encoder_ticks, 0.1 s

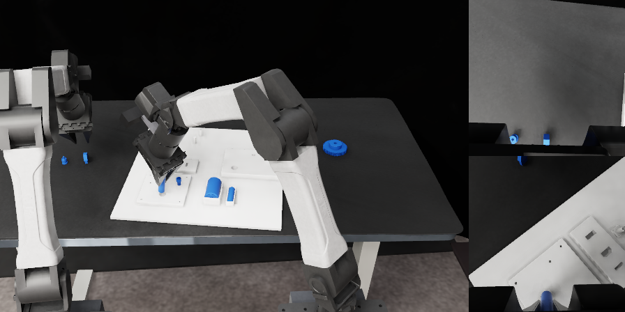R joints 43 117 89 -29 0 0, 351 81 57, 40 38 -84, 69 -73 0, 13. L joints 5 121 96 -31 0 0, 506 291 72, 58 5 -81, 8 -100 0, 28. Camera -542 -43 776, 81 -4 -59, -5 -100 0
2539,3380,3062,1722,2043,2047,13,2099,3419,3146,1700,2048,2050,28

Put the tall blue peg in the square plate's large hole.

2536,3391,3062,1722,2041,2052,0,2098,3475,3141,1723,2043,2045,28
